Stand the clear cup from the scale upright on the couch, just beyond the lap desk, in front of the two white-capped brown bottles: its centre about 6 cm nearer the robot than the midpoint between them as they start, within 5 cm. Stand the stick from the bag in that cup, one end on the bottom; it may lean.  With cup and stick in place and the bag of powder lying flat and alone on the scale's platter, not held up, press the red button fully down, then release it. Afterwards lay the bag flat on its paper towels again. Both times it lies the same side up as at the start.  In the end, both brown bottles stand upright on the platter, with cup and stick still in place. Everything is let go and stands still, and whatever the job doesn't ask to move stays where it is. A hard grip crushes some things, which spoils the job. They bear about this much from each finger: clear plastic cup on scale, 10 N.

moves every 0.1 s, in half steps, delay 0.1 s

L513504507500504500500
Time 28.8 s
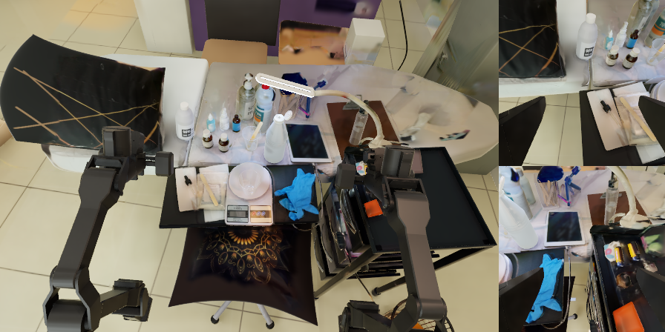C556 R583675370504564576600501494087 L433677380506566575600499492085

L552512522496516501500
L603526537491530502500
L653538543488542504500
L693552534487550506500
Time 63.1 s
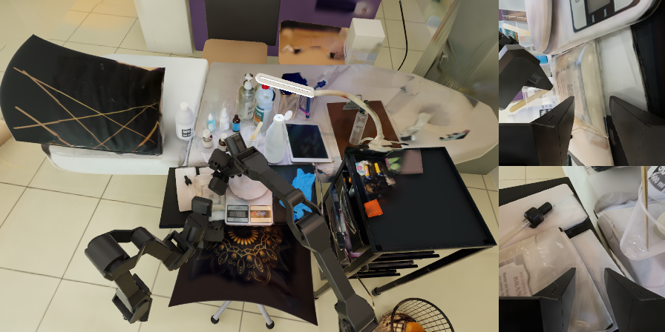C556 R473735405438572531535490593026 L471738369523546586488589455032

R502506499 L499496508502498496500
R500504500 L499498508501498494500
L500496510499498493500
L500496510499496493500
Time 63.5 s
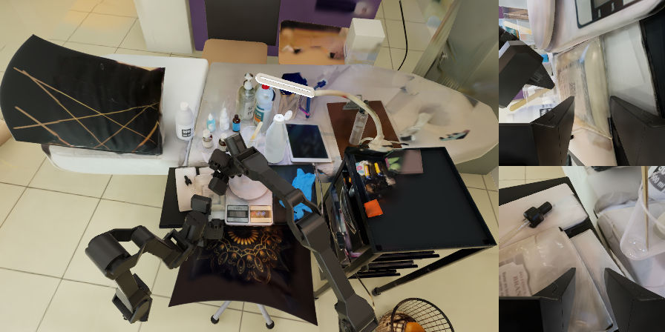C556 R473735405438572532535489593026 L471738370523546586490589455032

L499498511501496492500
L500496510502498493500
L499494508501496492500
L498492507500494490500
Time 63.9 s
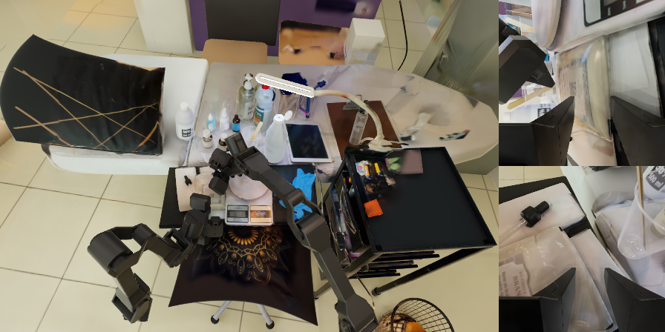C556 R474735406439572532536489593026 L471738372524545586494589455032

L496490508500494487500
L499490508501494489500
L498492510500494487500
R497502497 L499490511501494486500
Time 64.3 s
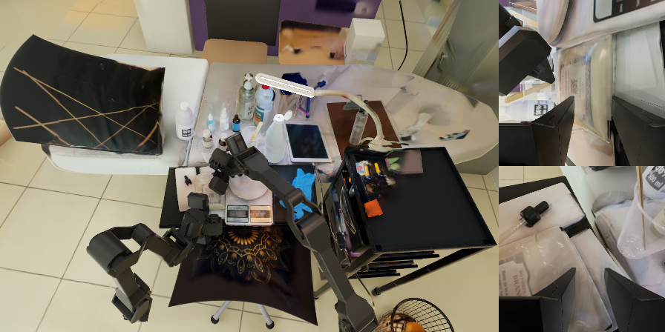C556 R474735406439572532536489593026 L470737373523545586502588453032

R497502497 L499490511501494486500
R497502497 L499488511501494486500
R499504496 L499488511500494484500
L499488511500494484500
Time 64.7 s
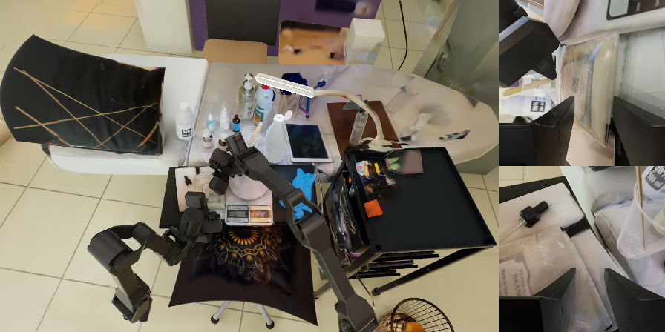C556 R474735406439572533536489593026 L470737374524544587512588453032

R497504497 L499490508502494490500
R497502497 L501492504
L501494504
L500496503
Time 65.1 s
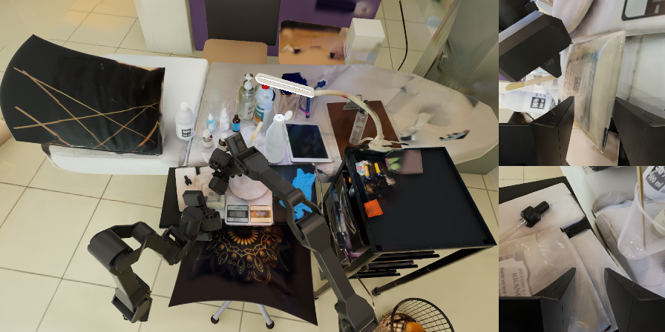C556 R474735406439572532536489593026 L470736375523542588517587454032

L501496502
L500496503
L500496503
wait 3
L500500503
L501498507
L500498510
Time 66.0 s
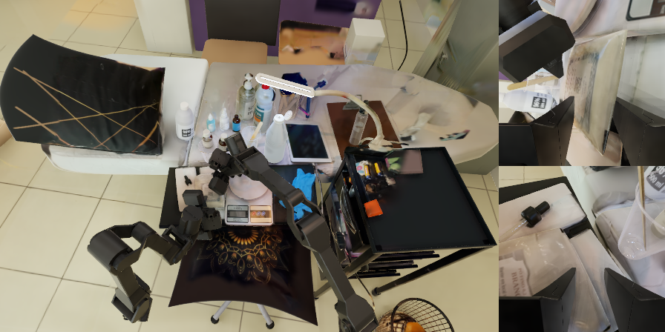C556 R473735406439572532536489593026 L470735375523541588518587454032

L499498508
L499498508
R502504499 L498500504
hold
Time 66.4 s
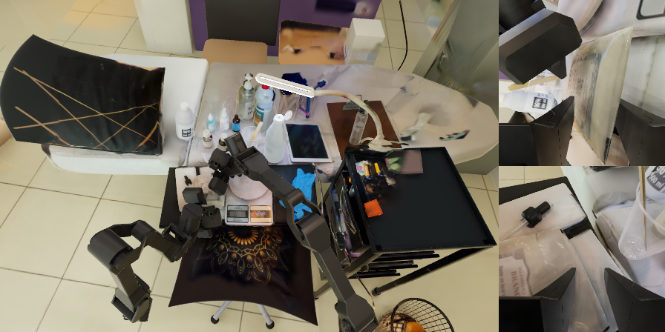C556 R473735406438572532536489593026 L470735377523541588519587455032

hold
hold
R516458497
R535416495
R552392488
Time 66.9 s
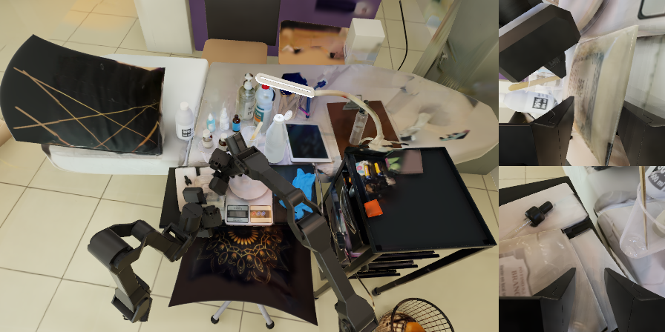C556 R474735405439573531535490593026 L470735377523541588519587455032

R564388484
R573408472503510503500
R570416466502520506500
R569420464505528509500
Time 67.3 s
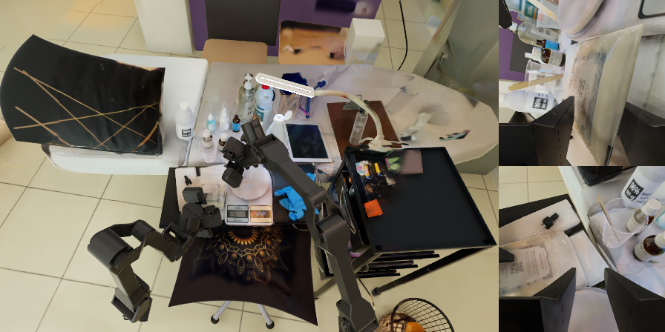C556 R488713400439572533539491592026 L470735377523541588519587455032

R571418463505528509500
R571418463505528509500
R573418463505528509500
R571416463505528509500
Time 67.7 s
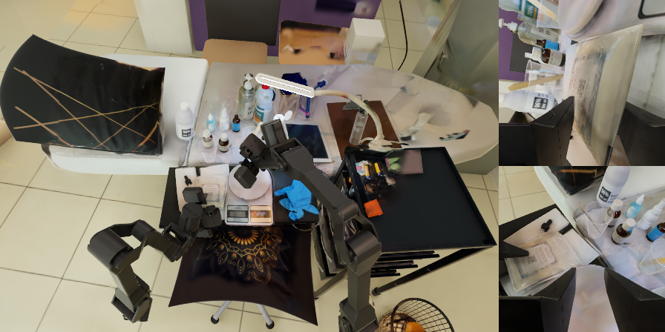C556 R501697392443568546556491582026 L470735377523541588519587455032

R571416463505528509500
R572416462505528509500
R572420462505528509500
R572418462505528509500
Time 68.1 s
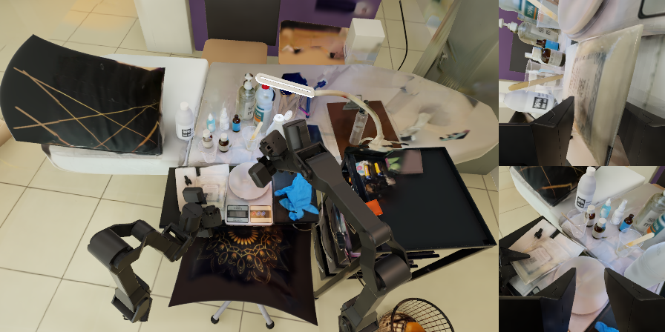C556 R515681385449564558571493570026 L470735377523541588519587455032

R572420462505528509500
R572418462505526509500
R572416462506526508500
R571416460506528508500
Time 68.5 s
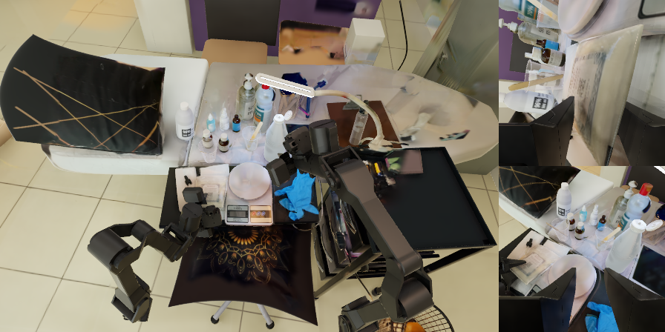C556 R527668378456560567582496558026 L470735377523541588519587455032

R571416460505528509500
R545448476502518506500
R518476490503506503500
hold
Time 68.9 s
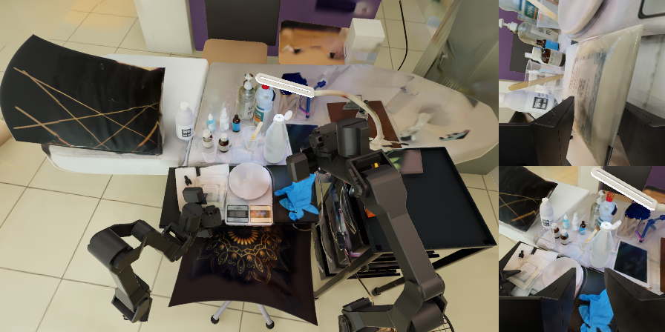C556 R540653371465557575590499543026 L470735377523541588519587455032

R503496500
R502494499
R502494499
R502494499
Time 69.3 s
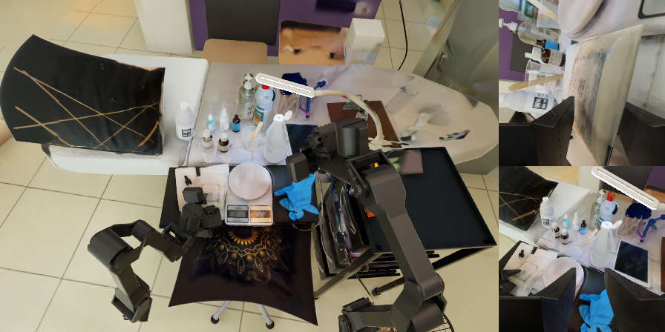C556 R539654371465557574590499543026 L470735377523541588519587455032

R503496500
hold
hold
hold
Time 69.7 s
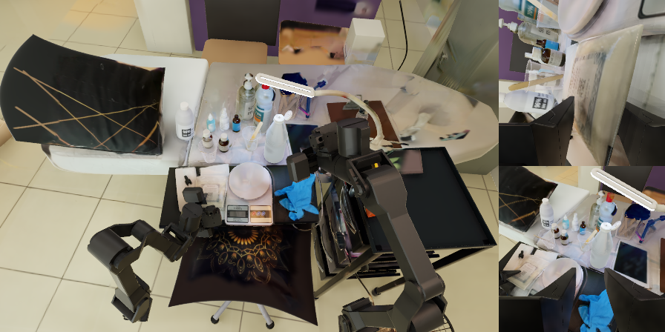C556 R540653371465556575590499543026 L470735377523541588519587455032

hold
L500490500506506511500
L500476503511508520500
L501468504515510524494
L502466506516510523494
L501480504509506514472
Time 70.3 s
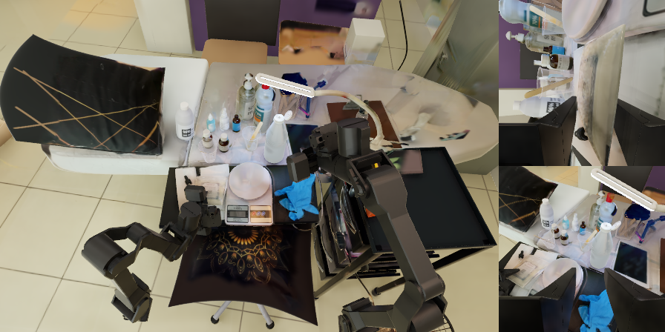C556 R540653371465556575590499543026 L470730378523538590505592460026

L501492502504502505477
L500498500500500500487
L500500500500500500490
L501498502500500500490
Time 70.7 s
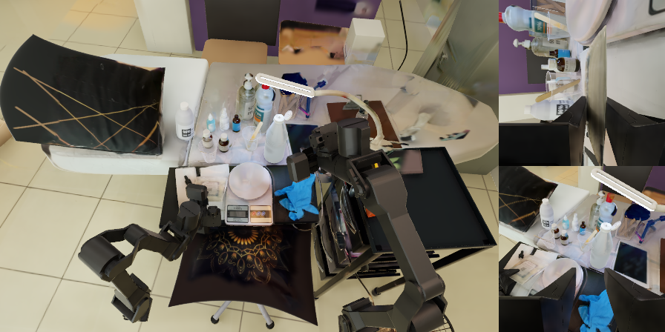C556 R540653371465556575590499543026 L470728378524536590500593463011

L500500500500500500490
L500474500
L497452500
L497440500
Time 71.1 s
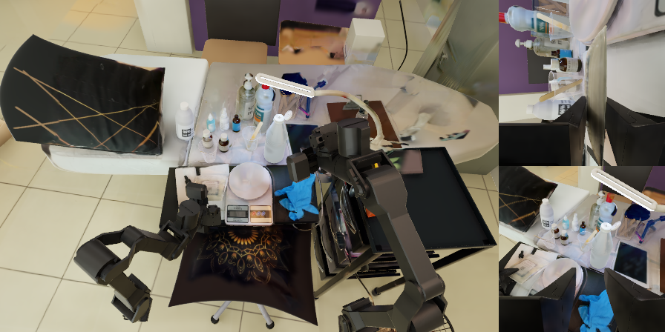C556 R540653371465556575590499543026 L470725378524536590500593463011

L497438500
L497464500
L500488500
hold
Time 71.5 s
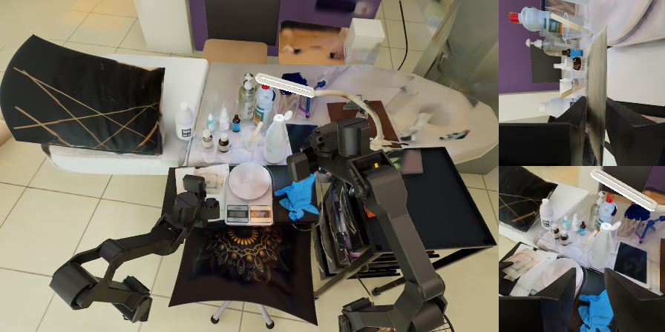C556 R540653371465556575590499543026 L469716379523536590500593463011

hold
hold
hold
L517496505
L563492513500508500490
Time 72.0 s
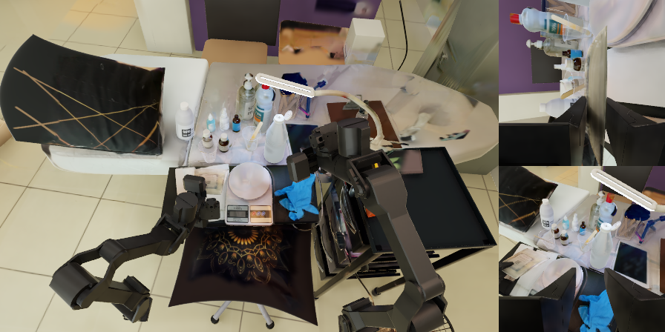C556 R540653371465556575590499543026 L470716379524536590500593463011

L616490519500518500490
L646496518500522500490
L643504507500520500490
L598506500500512503490
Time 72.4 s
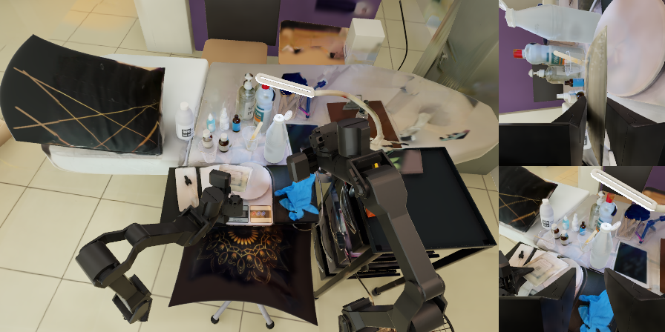C556 R540653371465556575590499543026 L489716382533536587496593463011

L542504497
L507500499
hold
hold
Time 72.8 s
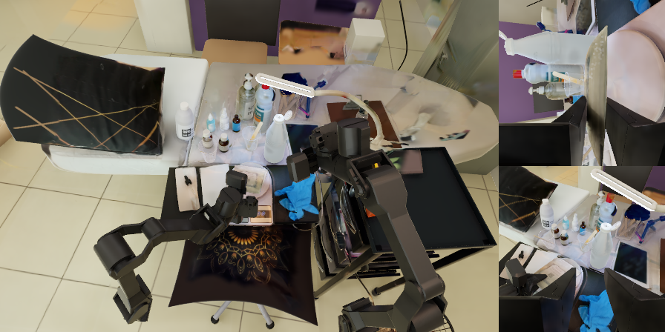C556 R540653371465556575590499543026 L501717382537536586493593463011

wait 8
L499514498
L496524498
L497522497
L499510498502500499517
L502502499502502499517
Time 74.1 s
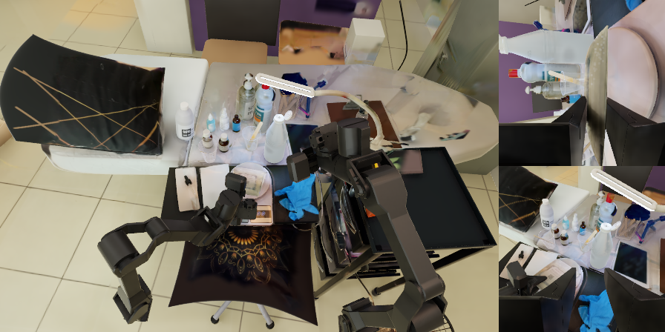C556 R540653371465556575590499543026 L501720381537536586493593464011

L500504500498502501516
hold
hold
hold
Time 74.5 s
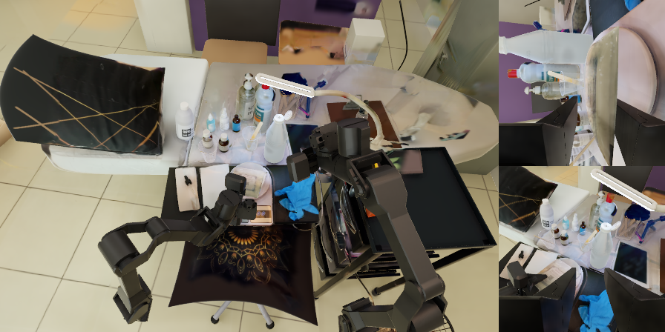C556 R540653371465556575590499543026 L501720381537537585493593463026

hold
hold
L500512497491502508506
L502524493481504518506
L504526492476506522509
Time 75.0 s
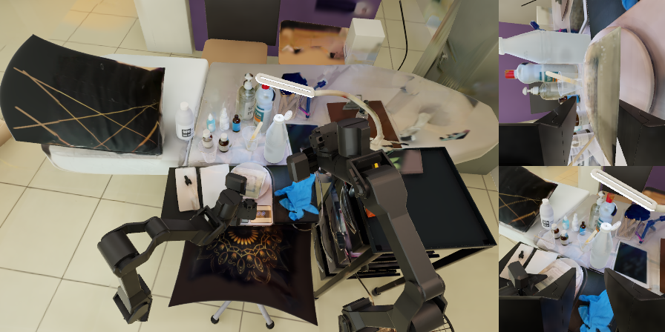C556 R540653371465556575590499543026 L501721381536541584489591460030

L502526493478506523506
L502528493475504517511
L503532495473502514507
L502518496485500507500
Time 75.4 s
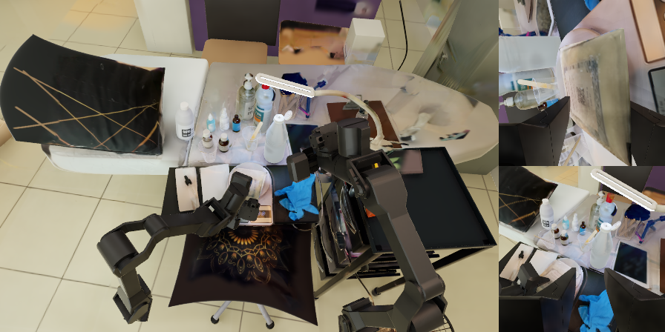C556 R540653371465556575590499543026 L501727379532559574476580446042

L498510488
L496512480
L495514475
L494510474
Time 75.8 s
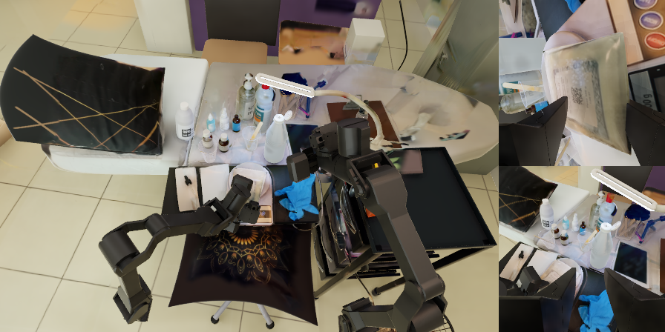C556 R540653371465556575590499543026 L501730376531563571474577442044

L496502473
L498500481
L507500489502502499500
L515498493503504497500
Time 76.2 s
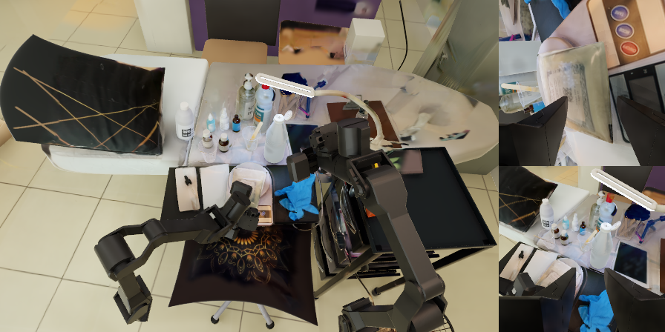C556 R540653371465556575590499543026 L500730372531563571474578443044

L518498490505504496500
L518500490503504497500
L514500491503504497500
L514502491504504499500
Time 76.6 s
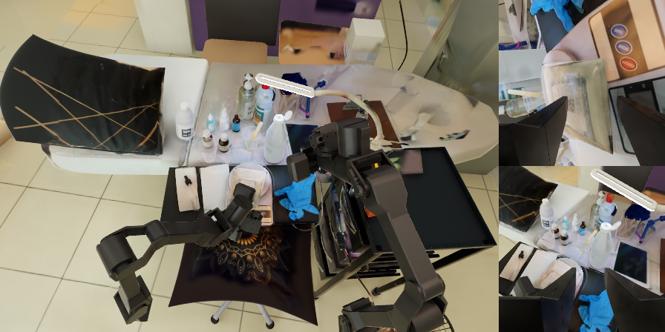C556 R540653371465556575590499543026 L503730370534560572474580445044

L511500494
L509500495503502500505
L509500495502502499505
L509500495502502499500
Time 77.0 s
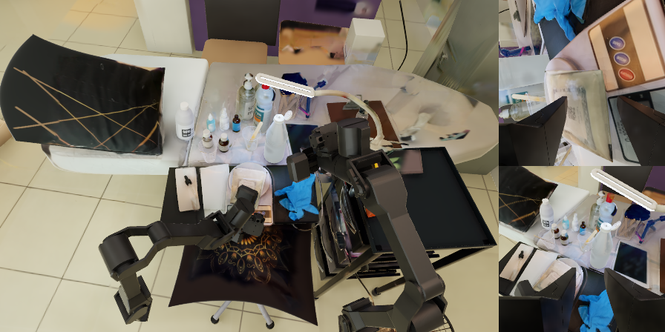C556 R540653371465556575590499543026 L506730369537558573474581448047

L506500495502502499500
L506500495503502497500
L509502495
L509500495503502500500
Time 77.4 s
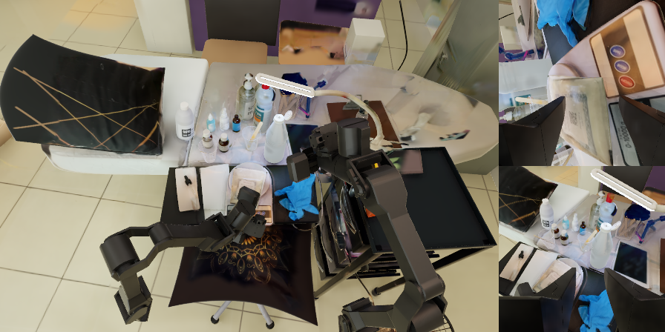C556 R540653371465556575590499543026 L508730368538557573474582450049

L507500496
L507500496502502499500
L507500496503502497500
L506500495
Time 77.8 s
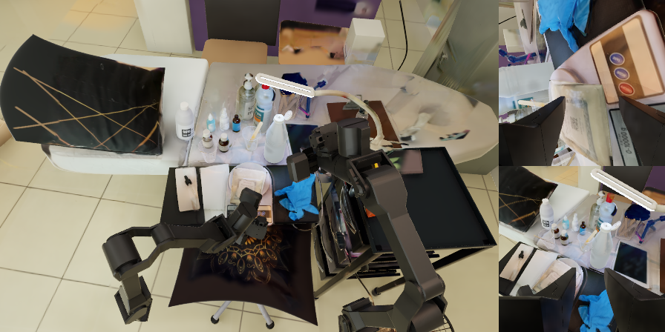C556 R540653371465556575590499543026 L509730367540555573474583451049

L508502494502502499500
L507500496503502500500
L506500498
hold
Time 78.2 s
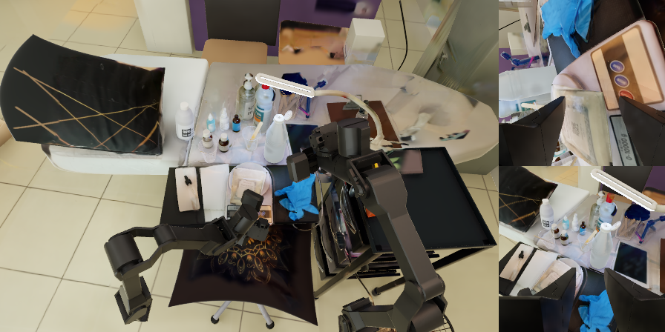C556 R540653371465556575590499543026 L511729366541554574474584453049

hold
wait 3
L500504503
L501506504
L501506507
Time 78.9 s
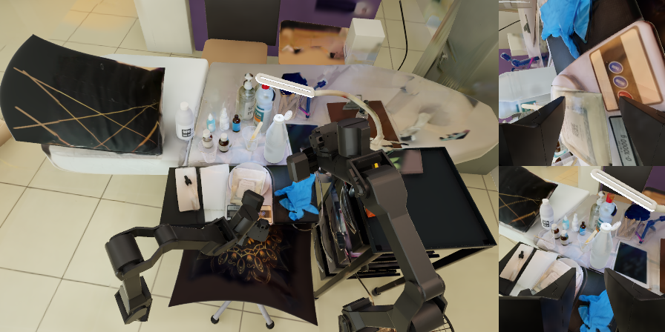C556 R540653371465556575590499543026 L511730367541554574473584454049

L502504509
L502506506
L501506504
L501506504
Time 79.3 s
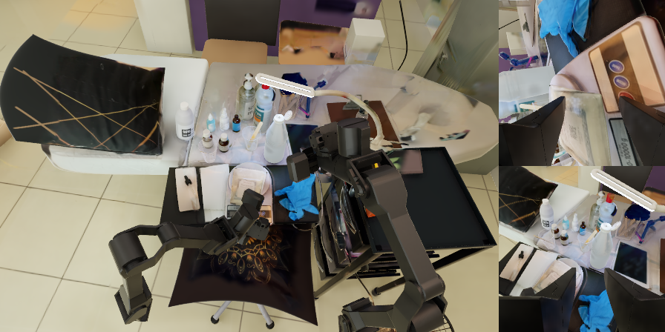C556 R540653371465556575590499543026 L511731368541554574473584453049

L501506504
L500504503
L500504503
L501506502
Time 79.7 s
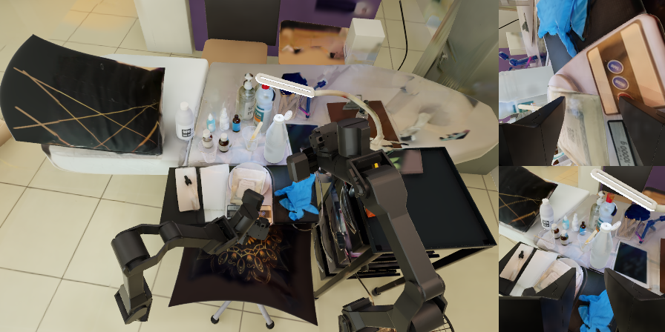C556 R540653371465556575590499543026 L511732368541554574474584453049

L501508502
L500500500
L500500500
L500504500
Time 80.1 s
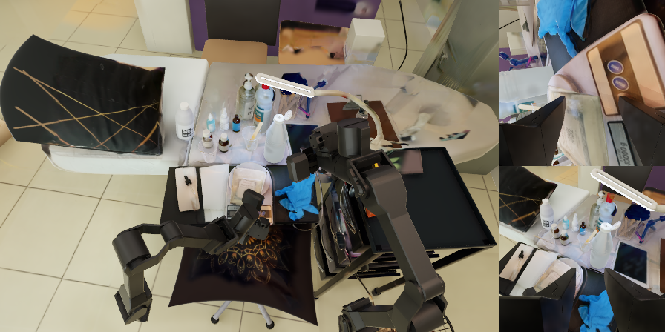C556 R540653371465556575590499543026 L512732369541553574474585454049

hold
L501490494
L500478490
L488482494500500497506
L477490506505498496506
L471498508505496496500
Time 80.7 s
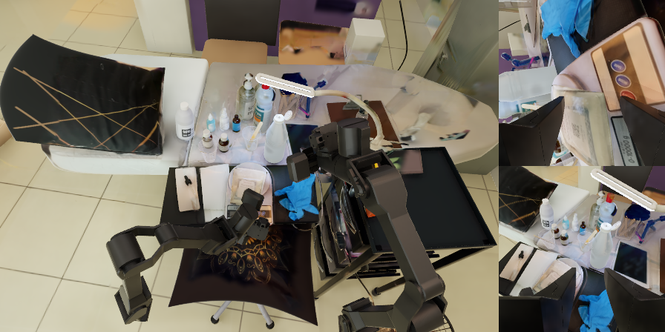C556 R540653371465556575590499543026 L510730368541553574474585454052

L471498508505496496500
L478500505
L478498505504498499505
L478496505504498499505
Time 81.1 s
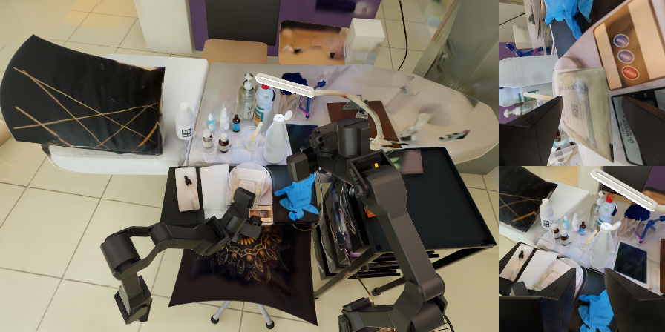C556 R540653371465556575590499543026 L505730369540550577477587456055

L475498505504498499500
L478498505505498496500
L478500505
L484498505503498497500
